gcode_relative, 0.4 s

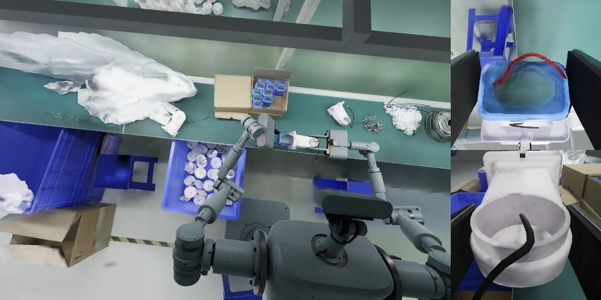R 479 -137 585, 0 99 -13, 100 0 -1, 57. L 478 41 590, 0 -63 -78, 100 1 0, 57. Camera 220 294 1560, 17 2 -99, 11 -99 0

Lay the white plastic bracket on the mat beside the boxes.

T1 G91 G1 X-0.1 Y0.1 Z-0.1 A0.0 B0.0 C0.0 S16.3
T2 G91 G1 X1.7 Y-7.1 Z-4.2 A-0.1 B0.0 C0.0 S40.2
